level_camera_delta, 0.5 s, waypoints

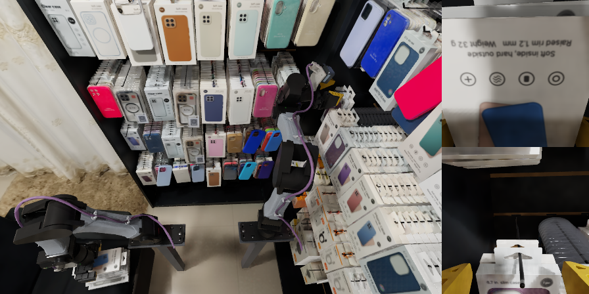R 406 470 613, 99 -11 9, 9 2 -100, 66. L -496 1022 161, 2 100 -3, -18 4 98, 87. Camera 1192, 2 80 60, 100 -2 0

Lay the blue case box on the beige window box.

R500500500500500500501 L501503501501500500497
